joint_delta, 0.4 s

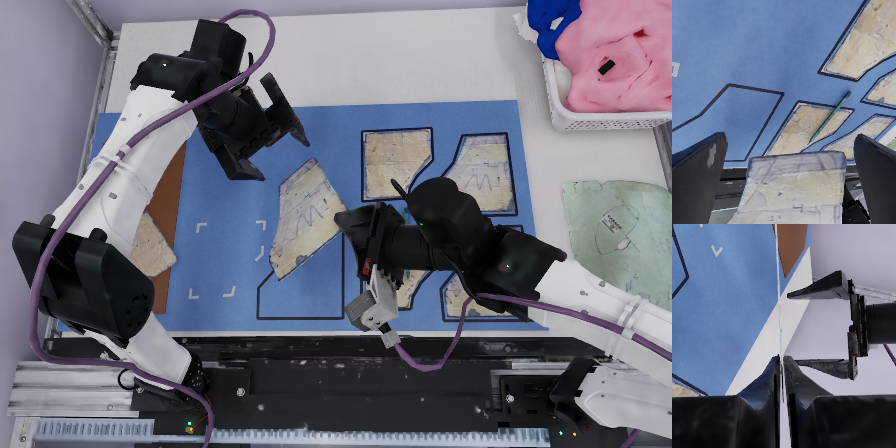R joints 52 75 53 -9 -24 -102, 226 45 212, 13 87 -47, 15 46 88, 2. L joints -15 105 97 -66 11 -47, 361 153 164, 21 -27 -94, 48 -81 34, 88. Camera 4 6 849, 33 7 -94, 3 -100 -7

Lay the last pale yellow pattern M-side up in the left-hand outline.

R500500500500500500498 L473486452541492480501
